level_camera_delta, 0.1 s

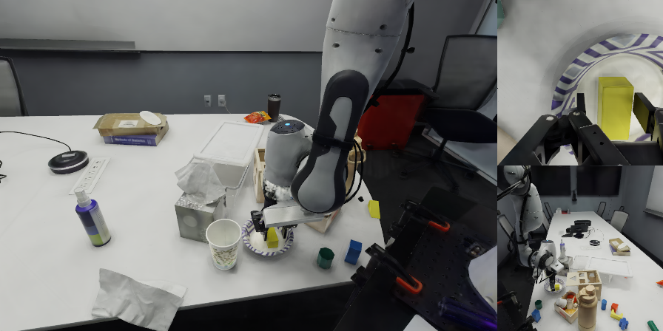R 91 575 482, 1 100 0, -99 1 -17, 52. Camera 609, 2 57 82, 100 -3 0

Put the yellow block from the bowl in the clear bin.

R492510505501499501496
